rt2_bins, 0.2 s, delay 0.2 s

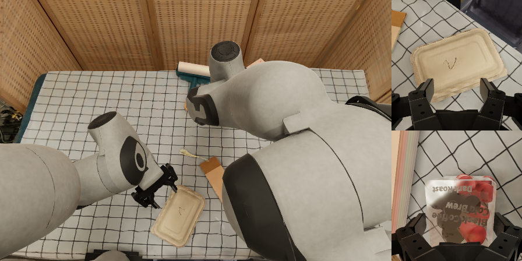R 578 -84 72, 14 -11 -98, -81 56 -18, 85. L 230 102 87, -35 -36 -87, -72 70 0, 59. Camera 117 2 839, 41 2 -91, 5 -100 0

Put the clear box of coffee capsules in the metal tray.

0 128 128 128 128 128 128 1 128 128 128 128 128 128 76
